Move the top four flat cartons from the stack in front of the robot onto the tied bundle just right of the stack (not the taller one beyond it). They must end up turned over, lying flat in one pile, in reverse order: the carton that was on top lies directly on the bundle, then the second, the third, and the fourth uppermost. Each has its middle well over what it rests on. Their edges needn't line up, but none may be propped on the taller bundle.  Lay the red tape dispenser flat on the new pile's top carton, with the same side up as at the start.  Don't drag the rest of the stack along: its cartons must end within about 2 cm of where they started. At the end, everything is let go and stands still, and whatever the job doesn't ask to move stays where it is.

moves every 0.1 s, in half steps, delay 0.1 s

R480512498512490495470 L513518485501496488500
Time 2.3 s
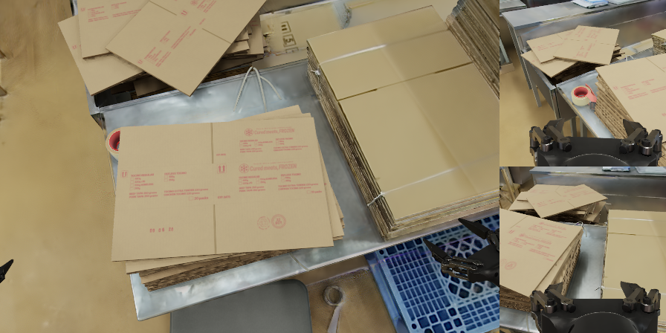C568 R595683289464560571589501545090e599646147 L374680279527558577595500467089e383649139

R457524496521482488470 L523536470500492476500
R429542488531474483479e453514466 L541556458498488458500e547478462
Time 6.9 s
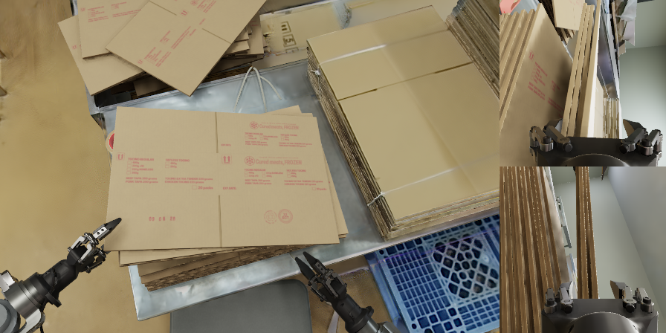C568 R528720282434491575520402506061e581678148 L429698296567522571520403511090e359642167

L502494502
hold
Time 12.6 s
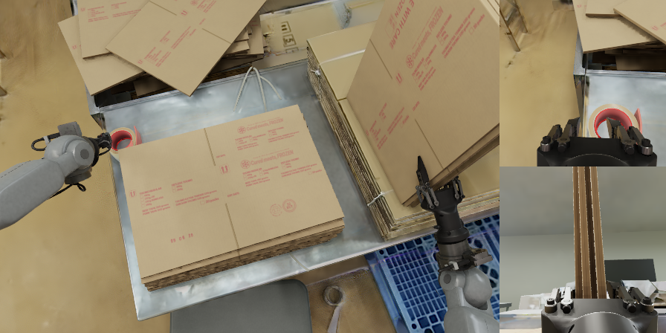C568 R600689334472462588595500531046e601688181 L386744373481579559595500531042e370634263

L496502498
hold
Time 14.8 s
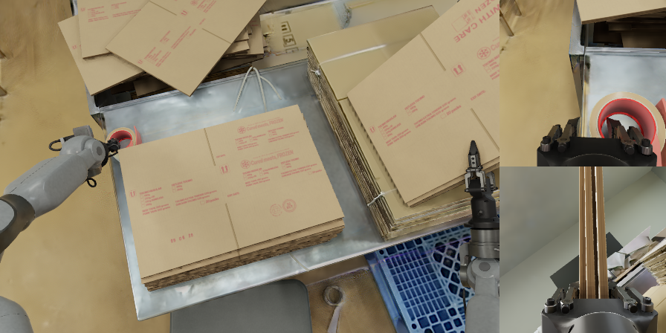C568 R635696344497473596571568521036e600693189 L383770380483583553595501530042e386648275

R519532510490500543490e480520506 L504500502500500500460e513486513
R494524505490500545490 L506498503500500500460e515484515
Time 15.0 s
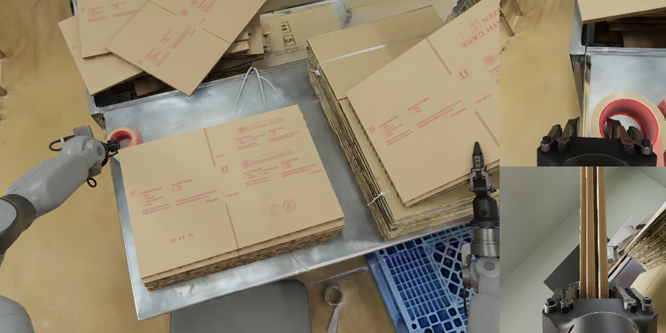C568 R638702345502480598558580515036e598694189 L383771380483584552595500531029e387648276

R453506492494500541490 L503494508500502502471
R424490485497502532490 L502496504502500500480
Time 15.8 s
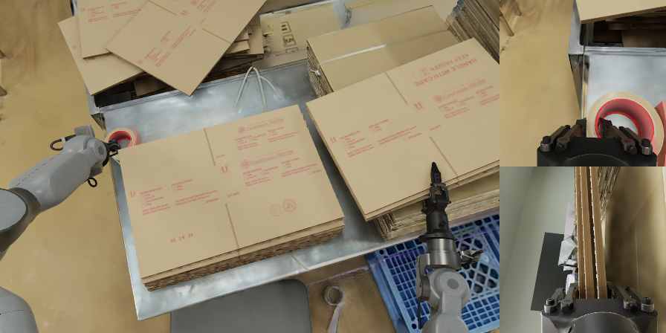C568 R616725339511505599506600494036e581701177 L383770381483583553595501530020e389646278

R499484508505500512490e487512509
R501474510506500501490e489510509
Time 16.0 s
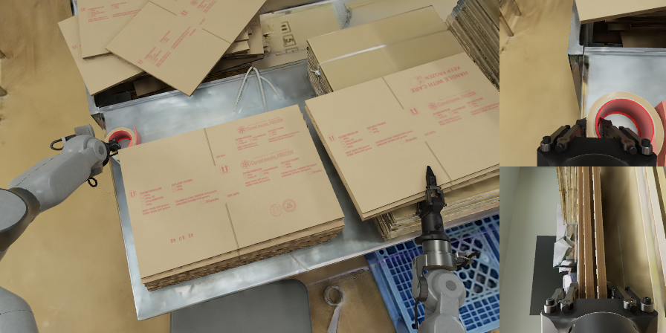C568 R616726339511506599501600494036e579702178 L383770381483583553595501530020e389646278

R501476508506500499490
R503476506506500499490
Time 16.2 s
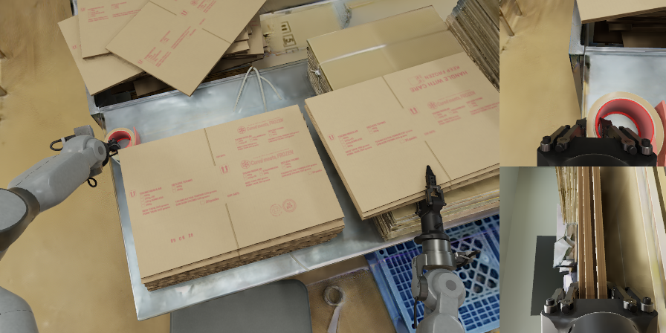C568 R616726339511506599501600494036e579703178 L383770380483583553595501531020e389645278

R503476506506500499490
R503474506506500499490
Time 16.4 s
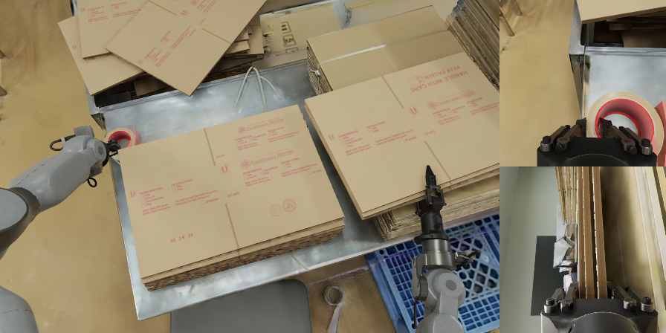C568 R616726339511506599501600494036e578703178 L383770380483583553595501530020e390645278

R503476506
R500480504
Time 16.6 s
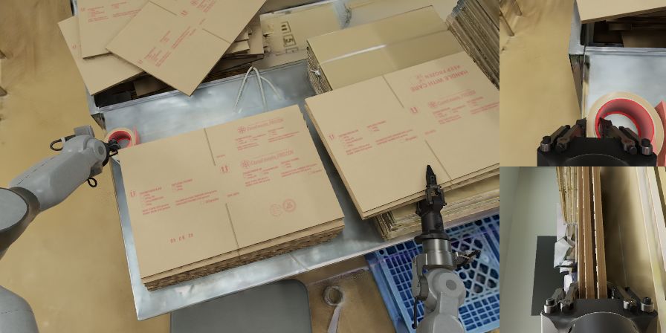C568 R616725339511505599501600495036e578703178 L383770381483583553595501530020e390645278

R498486504
R498490502
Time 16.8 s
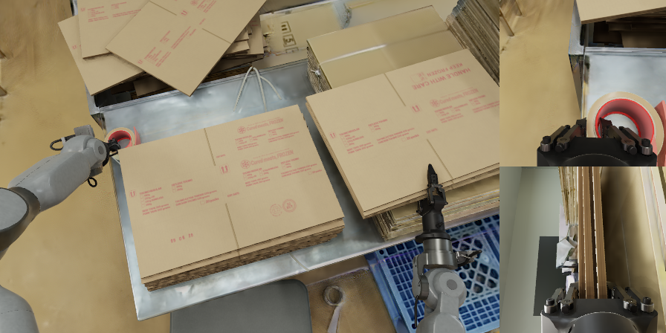C568 R616724340511504599501600496036e578703178 L383770381483583553595501530020e390645278

R500494502
R500496500
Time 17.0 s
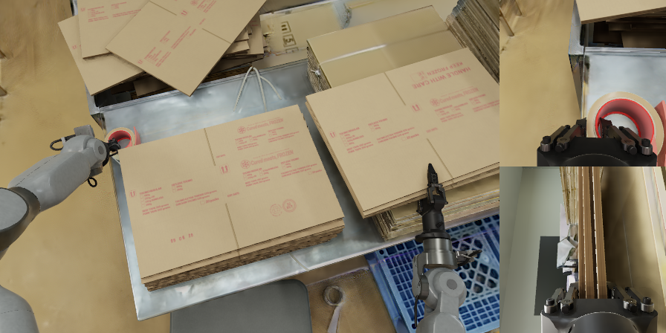C568 R616723340511504599501600496036e578703178 L383770381483583553595501530020e390645278

hold
hold
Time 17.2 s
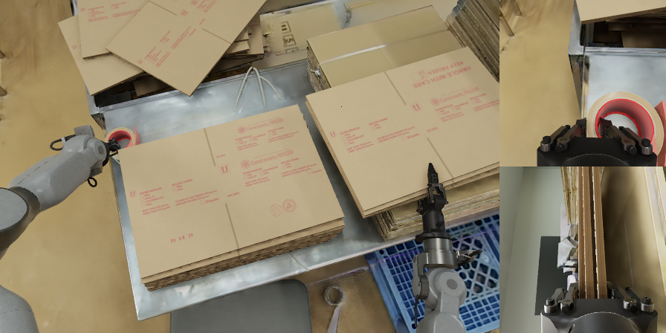C568 R616723340511503599501600496036e578703178 L383770381483583553595501530020e390645278

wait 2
R496510498498504498490
R494518499498510496490
R490528501496506496490
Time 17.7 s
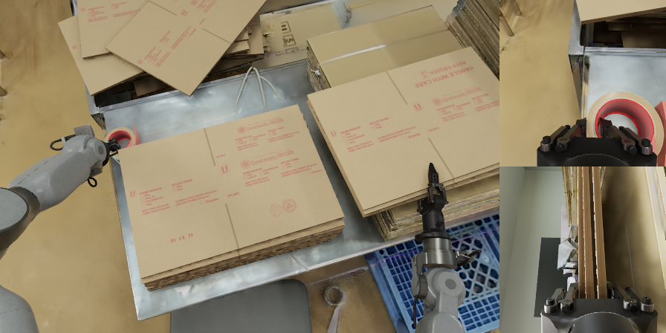C568 R617724339515504599503600496036e577704178 L383770381483583553595501530020e390645278

R488530503492500499490
R494526503494500501490
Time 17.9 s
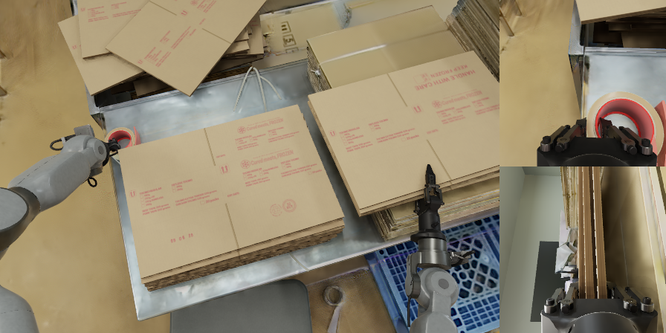C568 R615726340515505599504600494036e576704178 L383770381483583553595501530020e390645278

R500522500496502500490
R500512500492500501519
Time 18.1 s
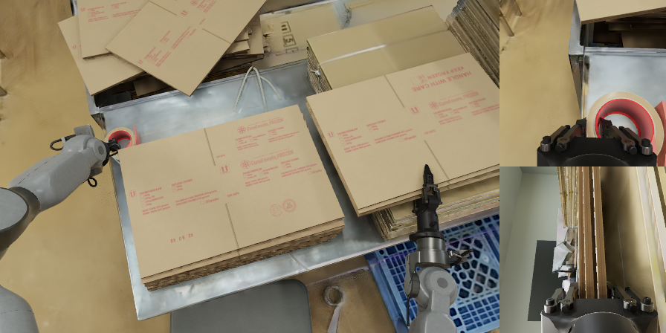C568 R615726340516506599504600494036e576704179 L383770381483583553595501530020e390645278

R500502500486500501519
R504502500470500503533
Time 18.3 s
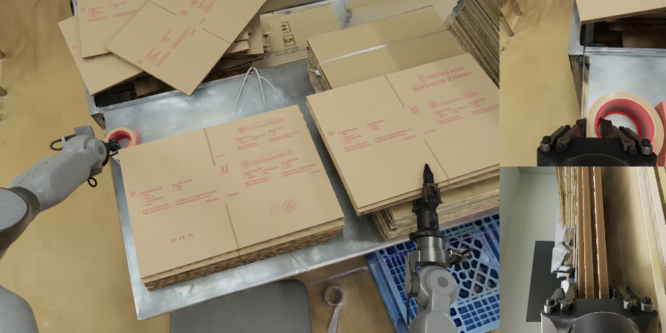C568 R615725341516509598503600491050e578704179 L383770381483583553595501530020e390645278

R506514495458500506522
R509516489454498504519
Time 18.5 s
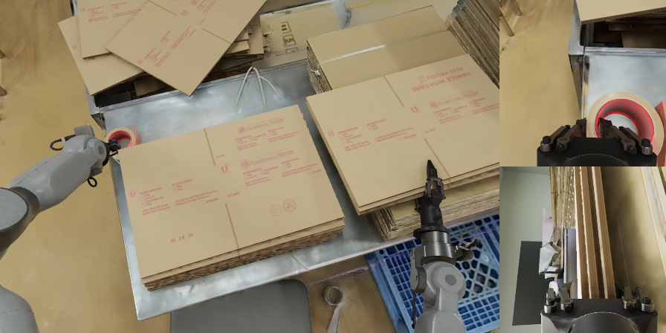C568 R616725341515523596500597477068e581702179 L383770381483583553595501530020e390645278

R511524483452498504509
R517520462472500500505
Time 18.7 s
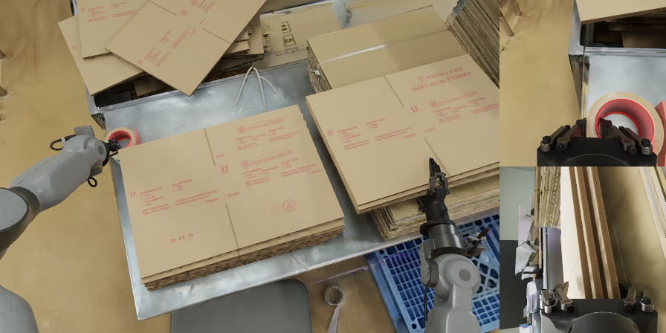C568 R617727339514539591498592461077e586700180 L383770381483583553595501530020e390645278

R520512448492500499500
R522534430492502501500
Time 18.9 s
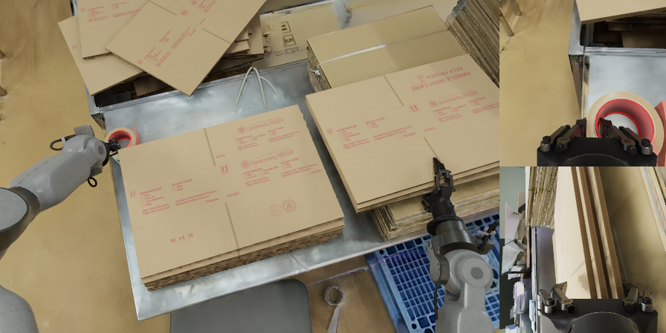C568 R618723336514539591500592461078e587698178 L383770381483583553595501530020e390645278

R522538426490502501500
R522532426492502501500
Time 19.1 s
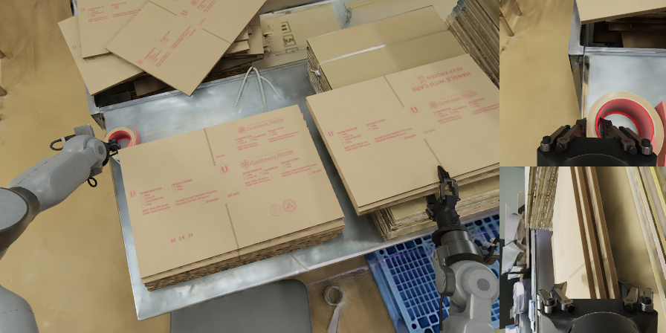C568 R620724330514539591500592461078e586696173 L383770381483583553595501530020e390645278

R523530424492502501500
R515534446490502503500
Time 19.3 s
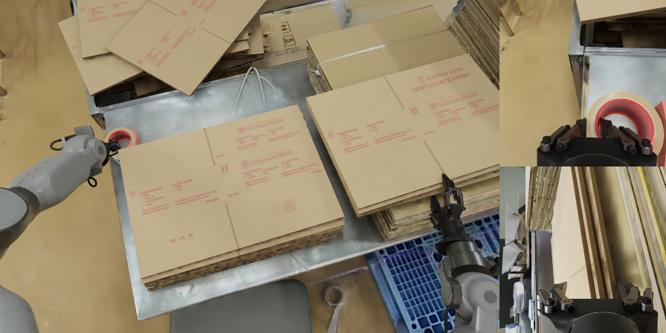C568 R621723325513538591500592461078e585694169 L383770381483583553595501530020e390645278

R509536469490504503500
R502540482490502503500
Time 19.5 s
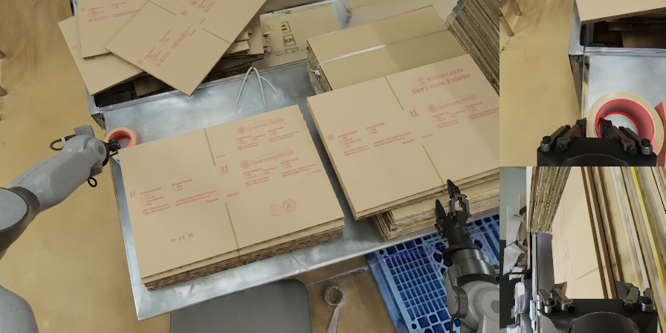C568 R622722323514538591499592461078e584693167 L383770381483583553595501530020e390645278

R502540482490502501500
R504542482490502501500
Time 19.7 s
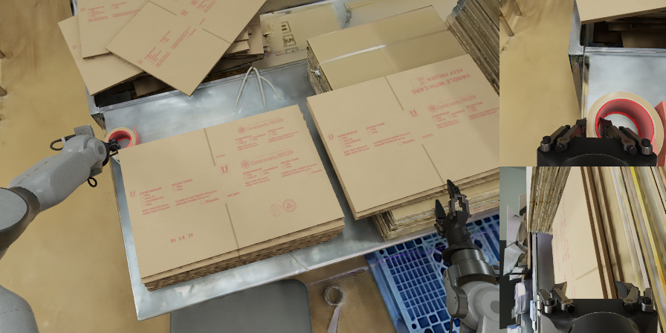C568 R622722323514538591500592461078e584693166 L383770381483583553595501530020e390645278

R502542482490502503500
R503532488494500503500
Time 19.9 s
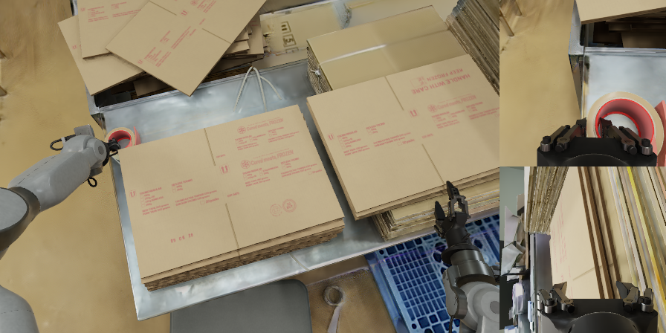C568 R622725322514541590499591459078e584693166 L383770381483583553595501530020e390645278

R501518492
R502510496
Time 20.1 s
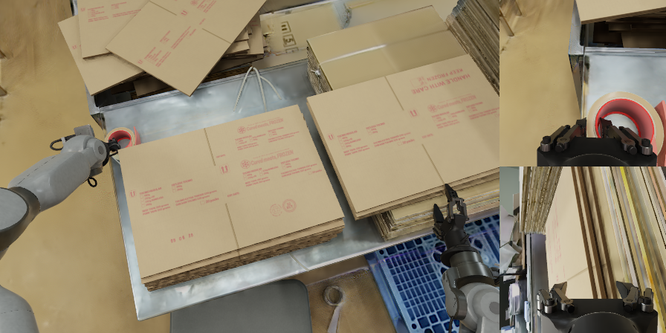C568 R623727321514541590499591458078e584693166 L383770381483583553595501530020e390645278

R500504498
hold
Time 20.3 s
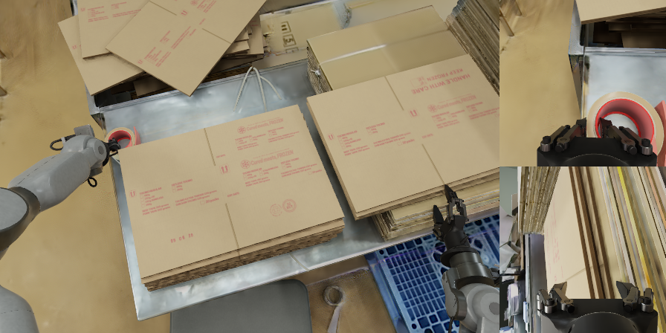C568 R623727321514542590498591458078e584693166 L383770381483583553595501530020e390645278

hold
hold
R497474494498498496464 L498478502
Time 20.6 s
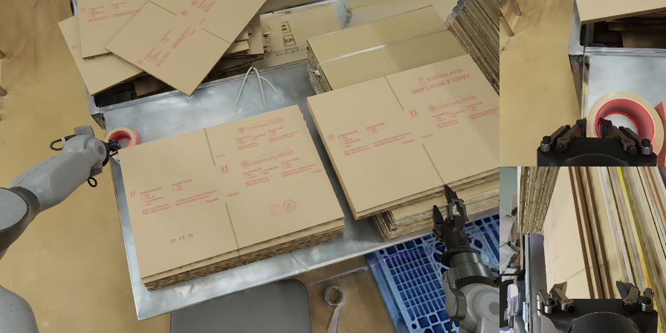C568 R623727321514542590498591458078e584692166 L383770381483583553595501530020e389645278

R493444491495494494464 L495454506
R476402496494480482474 L491404513
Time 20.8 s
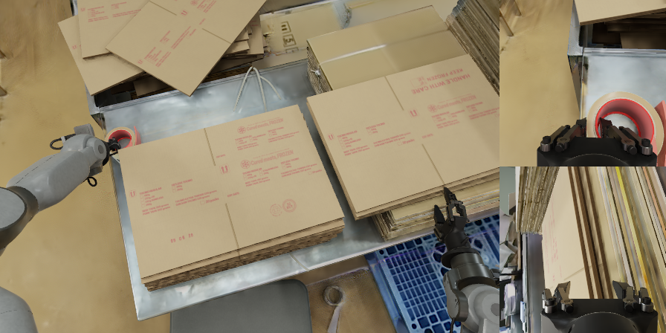C568 R622723320513544589500590456050e586691165 L384765381483583553595500530020e388641278

R462384499490470473492 L489370511
R448400523491458461500 L497352510
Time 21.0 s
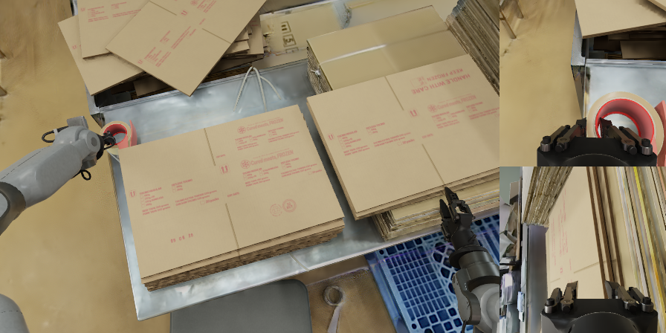C568 R618713319508547588512587452043e591686165 L382753383482583552595501531020e384633276

R440422545494448450500 L502354502
R435448558495446448500 L510362495
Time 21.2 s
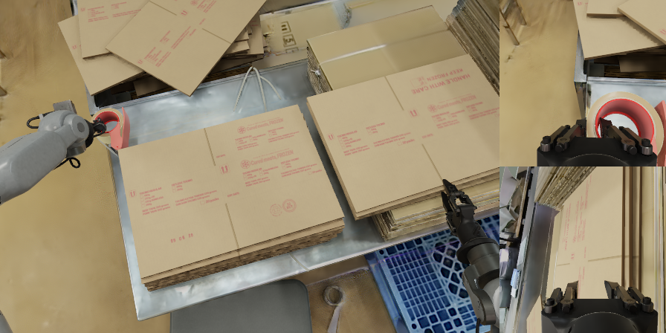C568 R612706323500549587535582454043e599680167 L382737383482583553595501531020e381623273

R431454564498444450500 L514362497500504498490
R419470563498444452500e599404572 L567400488500520498490
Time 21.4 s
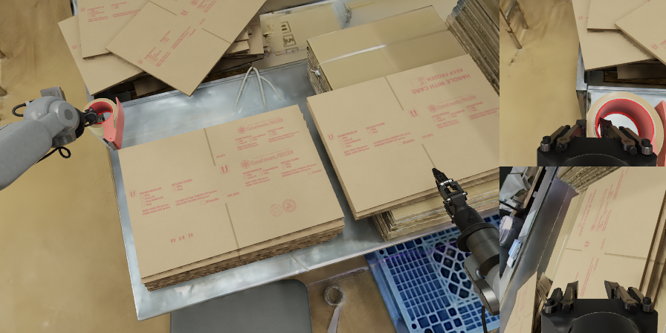C568 R605702328491550586558573463043e608673173 L383723383483583552596501530020e378616269

R413476564500444450500e596388584 L615434480502532500490
R390492554496442450500 L648476467498540498490e499478492
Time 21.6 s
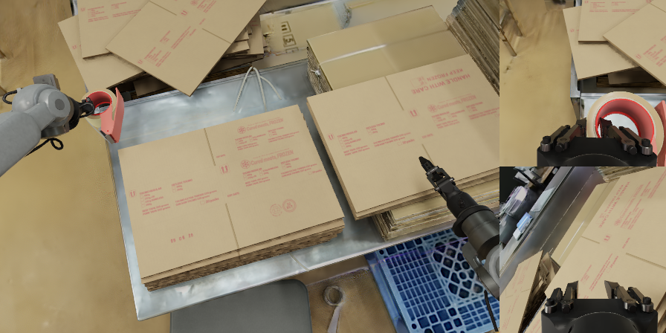C568 R597698335484552584576561477043e617664181 L394716381489583555598501519020e377611267

R380494549498442454500 L648488469498540498490e506486501
R371492543498446458500 L646496471498540500490
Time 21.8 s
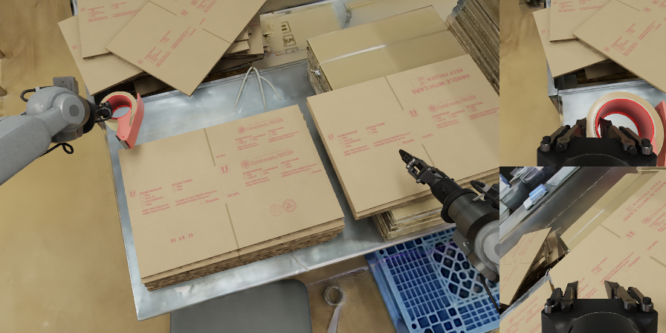C568 R585698340476556579588547493043e624655191 L408714378497583556600500505020e378608267

R373494539499450460500e543388623 L648498471500542500490
R366492534501450464500e527384628 L646500471500542500490
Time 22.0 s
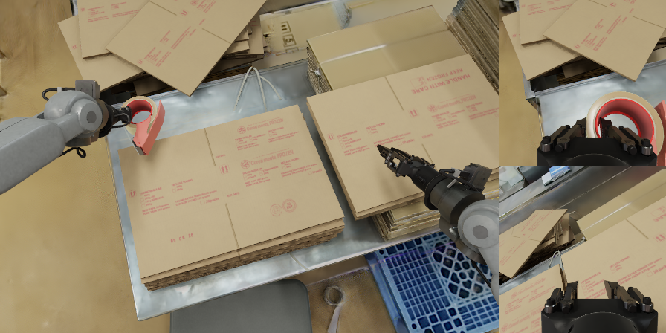C568 R574697344471560575593535508043e628645203 L424714376506583555599500489020e380607269

R362498526499454466500 L642500472500540500490
R363500520497458470500 L646500471500540500490
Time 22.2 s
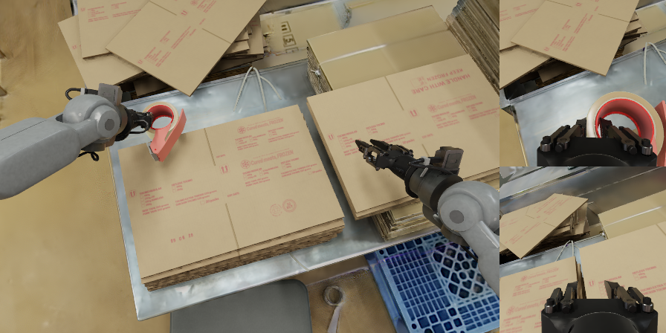C568 R561697347467564570594524523043e630634215 L438714373514583554597500475020e384606272

R361500516498460472500 L644502471498540500490
R363500514498462474500 L644506469498540500490
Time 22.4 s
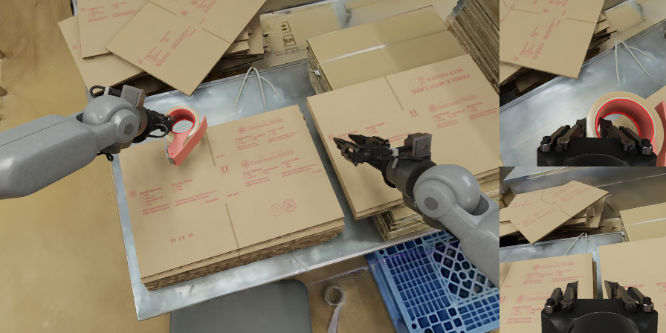C568 R547697349464567565592516536043e628625229 L454714370521583551592500461020e388605275

R365502512498464476500 L640506472500540500490
R365500512498470478500 L640508472500540500490
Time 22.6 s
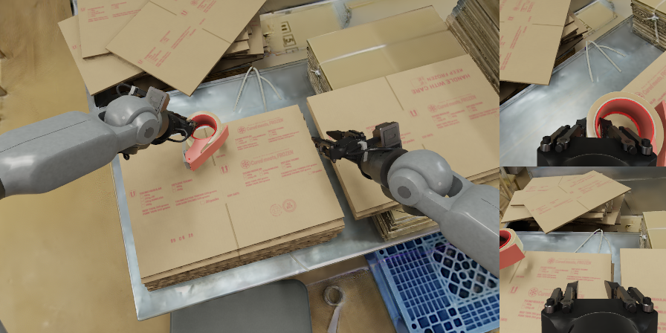C568 R535697350462571559588509546043e623616242 L469714367529583548585500447020e394605279

R364500508496472480500 L638508474500538500490
R390498504497478486500 L605506481500528500490e565496528
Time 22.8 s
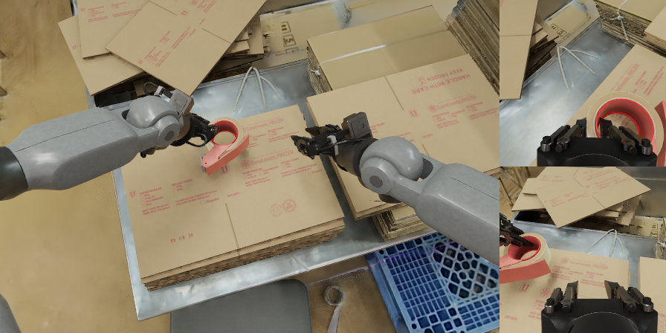C568 R522697351461574555584504554043e616610253 L484715364536583543576500436020e401605282

R420500503499484490500e437450566 L571504488498520500490e550496520
R460502499499492494500e463466535 L528502500500508502490
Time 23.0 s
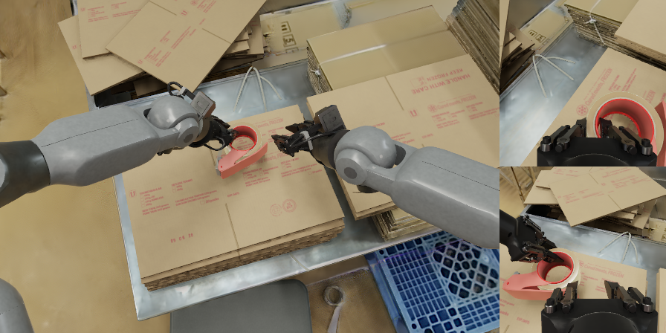C568 R513697351461576552581502558043e611605260 L492715362539583539571499429020e406605284

R486500499 L505500506
L498504502
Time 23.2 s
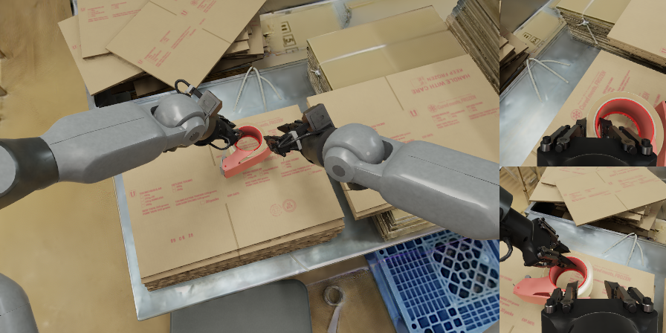C568 R512697351461576552580501559043e608603262 L493715363539583540571501429020e408605285

hold
hold
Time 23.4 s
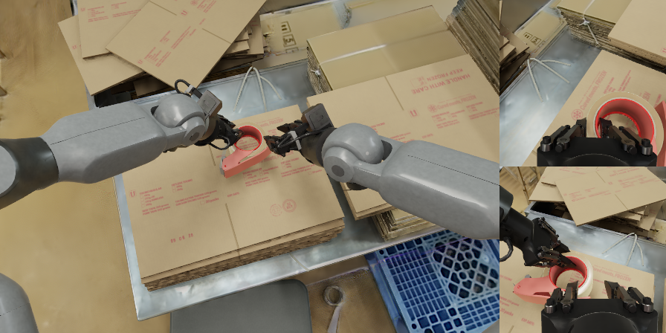C568 R512697351461576552580501559043e608603262 L493715363539583539571500429020e408605285

hold
hold
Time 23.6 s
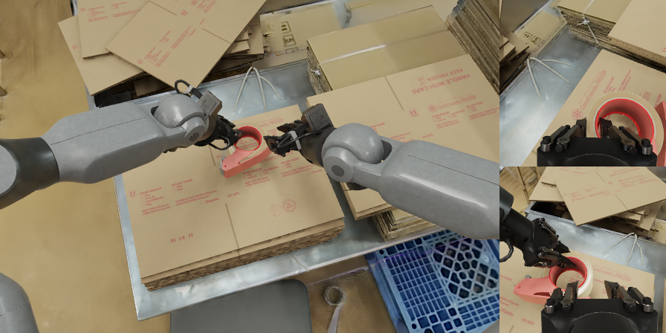C568 R512697351461576552580500559043e608603263 L493716363539583539571500429020e408605285

hold
R487522517
R475544532500498500500
R469566535
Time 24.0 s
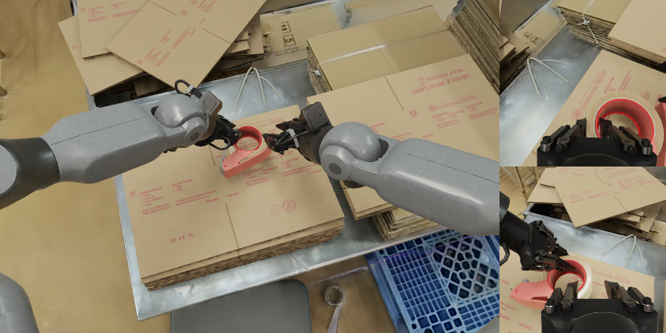C568 R510700355461576552580500559043e605603266 L493716363539583539571500429020e408605285

R469572535
R472564525
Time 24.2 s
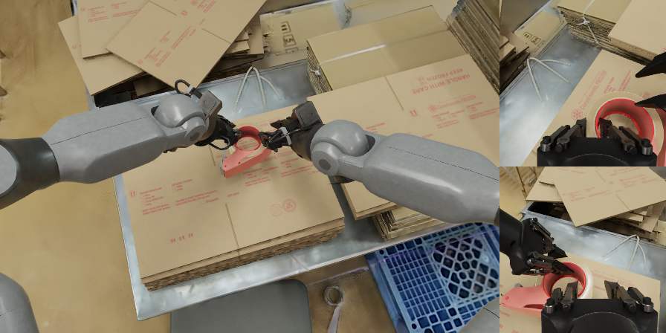C568 R507707359461576552580500560043e601605271 L493716363539583539571500429020e408605285

R477552518
R483532512
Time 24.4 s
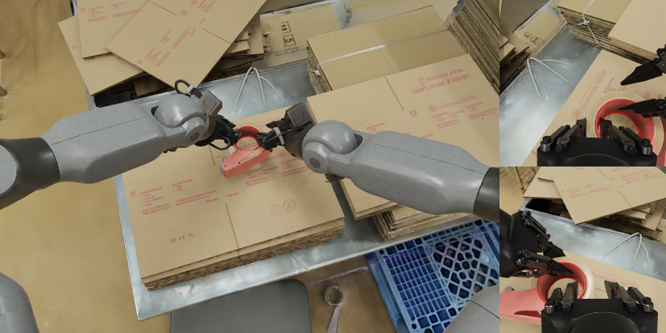C568 R505712361461576552580500560043e598607275 L493716363539583539571500429020e408605285

R490518505
R494506501500500500460
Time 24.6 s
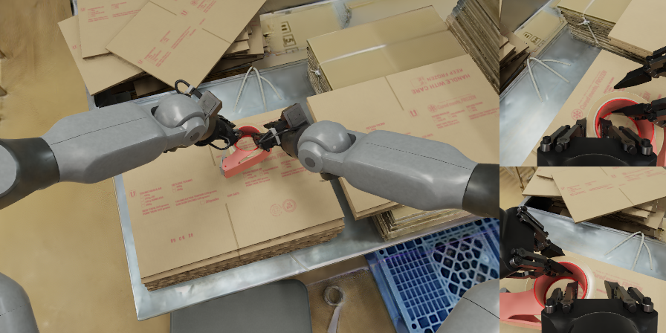C568 R504714362461576552580500560043e596608277 L493716363539583539571500429020e408605285

R496502500500500500460
R496500500500498500470
